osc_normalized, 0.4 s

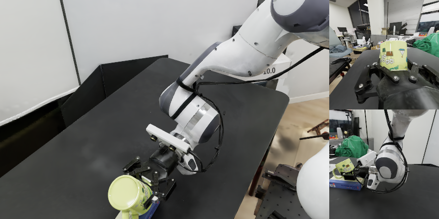R 447 66 114, 10 99 -12, 100 -10 -1, 85. Camera 147 381 751, 42 -66 -63, -85 -53 0

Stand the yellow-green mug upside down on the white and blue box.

[0.000, 0.000, 0.006, 0.000, -0.002, 0.006, -0.02]
